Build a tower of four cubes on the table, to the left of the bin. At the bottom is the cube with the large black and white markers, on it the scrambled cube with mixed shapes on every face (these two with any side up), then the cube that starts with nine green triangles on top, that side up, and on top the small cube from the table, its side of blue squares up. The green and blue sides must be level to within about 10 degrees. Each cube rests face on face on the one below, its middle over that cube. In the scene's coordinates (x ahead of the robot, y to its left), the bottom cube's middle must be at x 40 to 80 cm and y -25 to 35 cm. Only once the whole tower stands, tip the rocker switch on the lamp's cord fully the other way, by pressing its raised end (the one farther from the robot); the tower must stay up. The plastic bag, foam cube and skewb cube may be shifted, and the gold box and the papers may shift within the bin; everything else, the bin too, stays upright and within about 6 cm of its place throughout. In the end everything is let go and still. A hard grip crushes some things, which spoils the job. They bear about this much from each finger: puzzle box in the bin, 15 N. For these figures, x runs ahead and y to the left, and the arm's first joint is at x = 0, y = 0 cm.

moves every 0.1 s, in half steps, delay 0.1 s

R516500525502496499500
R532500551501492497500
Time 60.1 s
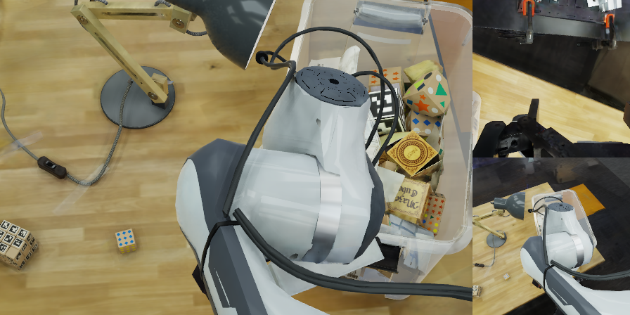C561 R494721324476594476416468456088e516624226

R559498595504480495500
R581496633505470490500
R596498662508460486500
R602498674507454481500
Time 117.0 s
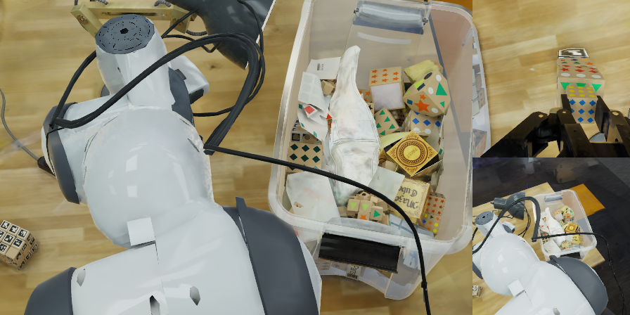C561 R465760389505600503402504517030e482631289

R495510510
R496510512
R496510512
R496510509
R495510508
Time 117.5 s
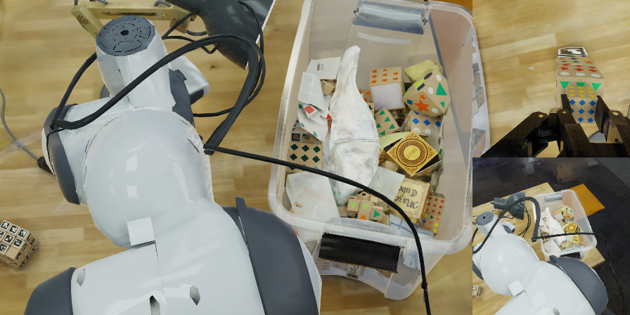C561 R465760390504600504402504517030e481631289

R497510507
R499508506
R500504504
R500500504
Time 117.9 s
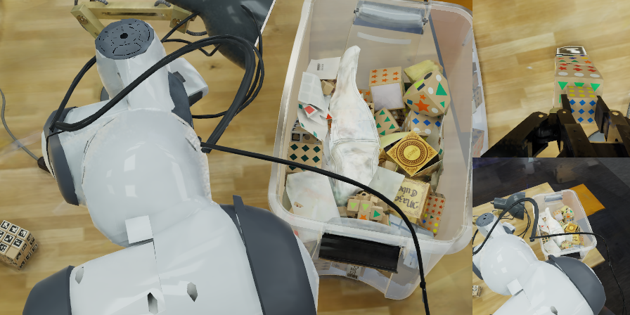C561 R464761390504600504402503517030e481631290

R500500504
R500500504
R500500504
R500500504
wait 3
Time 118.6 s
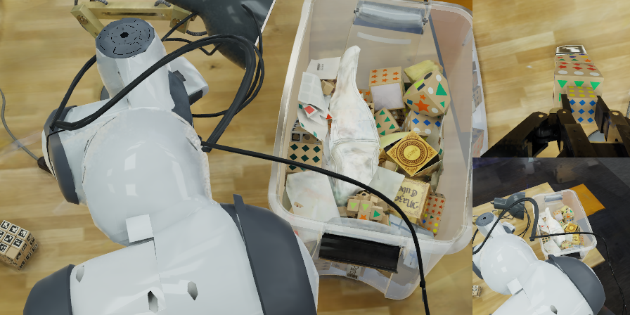C561 R464761390504600505402503517030e481631290

hold
hold
hold
R501500497498500501524
R501498497498500501524
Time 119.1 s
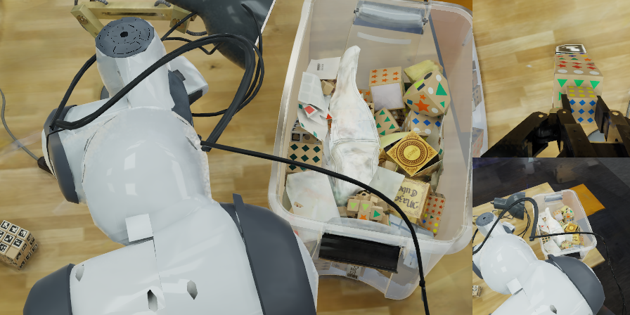C561 R464761391504600505402503517030e481631290

R501498497498500501524
R501496497500500500517
R500466488500500500505
R500438481
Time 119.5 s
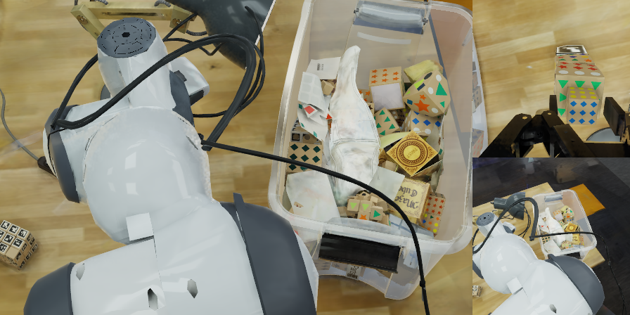C561 R464761390504600504402503518054e481631290

R468406494500502500500
R438380510500506500500
R392390539500512500500
R362414563500518500500
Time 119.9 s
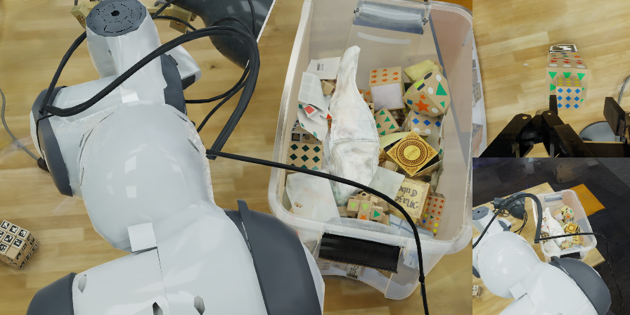C561 R457749392502600503402502519054e481631289

R347468579500524500500
R342518591499526498500
R351570593497530499460
R358598594496530498460
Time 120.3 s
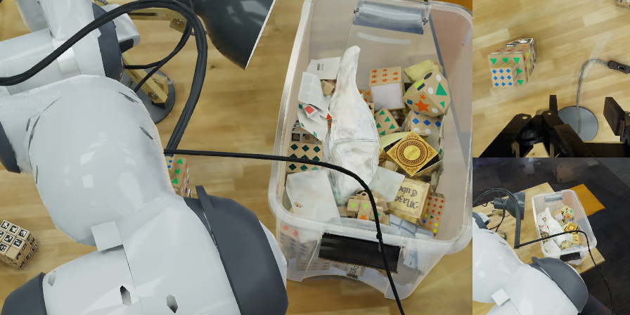C561 R434745401500600502404500528053e473638295

R371616588499532498460
R378618581499532498462
R390624573500530500477
R399626565500528500487
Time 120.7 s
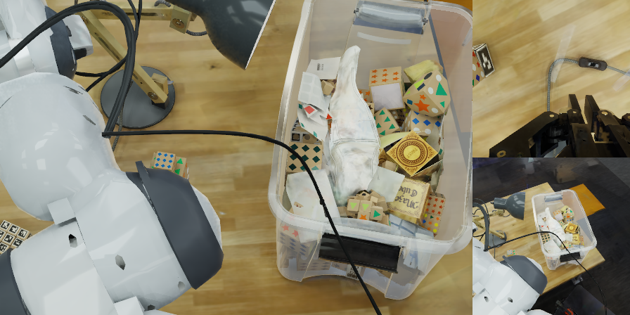C561 R418762410500600499408500540008e463655307

R417630556502524499500
R432632550502522499500
R458610531503516498500
R480588513503510498500
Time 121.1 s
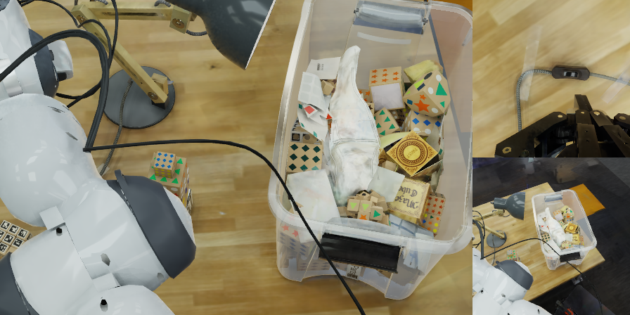C561 R406783416499600498413500549000e456675315

R491544508504508500500
R494506509506506501500
R493482511506506501500
R493476511506506501500
